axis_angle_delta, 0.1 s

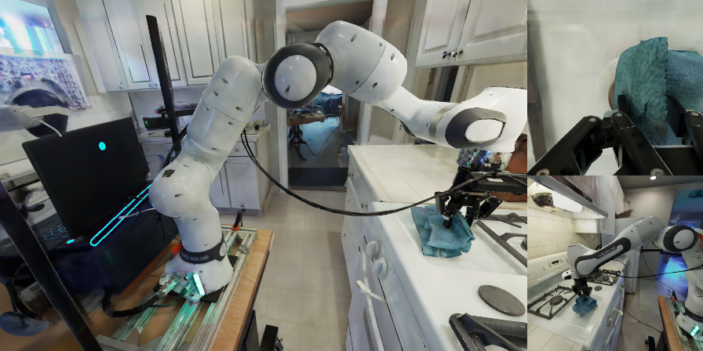R 680 167 45, -3 -2 -100, -100 -4 3, 39. Camera 314 -424 431, -25 89 -39, 97 25 -7

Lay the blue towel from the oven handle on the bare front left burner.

position: -0.1 -0.1 -0.8; rotation: 0.83 0.55 -0.07 1.1; gripper: 3.0
